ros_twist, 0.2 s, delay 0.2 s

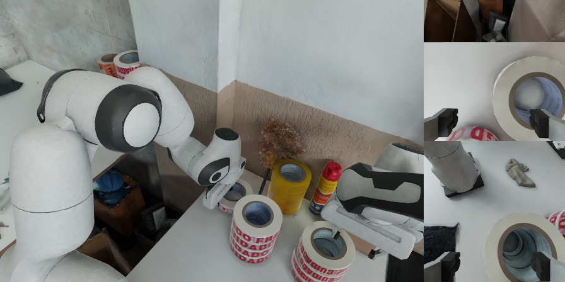R 306 -265 219, -27 10 -96, 37 93 0, 77. L 463 108 94, -1 0 -100, 94 -35 -1, 78. Camera -126 -6 873, 73 19 -66, 26 -97 0

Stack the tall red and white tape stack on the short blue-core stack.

right_twist: {linear: {x: 0.000, y: 0.000, z: 0.000}, angular: {x: 0.00, y: 0.00, z: 0.00}}
right_gripper: {position: 0.078}
left_twist: {linear: {x: -0.003, y: -0.001, z: 0.001}, angular: {x: -0.01, y: 0.00, z: 0.02}}
left_gripper: {position: 0.078}
